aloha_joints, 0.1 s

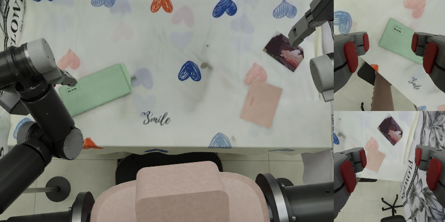R joints -8 96 -105 65 23 -145 -155, 417 -414 269, -1 -2 -100, 1 -100 2, 106. L joints -134 -117 -94 104 -145 136 -30, 370 306 129, 14 -1 -99, 65 -75 10, 95. Camera 81 16 1173, 19 -2 -98, -11 -99 0
[-2.346, -2.047, -1.641, 1.821, -2.527, 2.379, -0.519, 0.90, -0.137, 1.672, -1.835, 1.133, 0.408, -2.532, -2.707, 1.00]

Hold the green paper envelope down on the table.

[-2.337, -2.055, -1.618, 1.785, -2.546, 2.357, -0.523, 0.90, -0.137, 1.672, -1.835, 1.133, 0.408, -2.532, -2.707, 1.00]
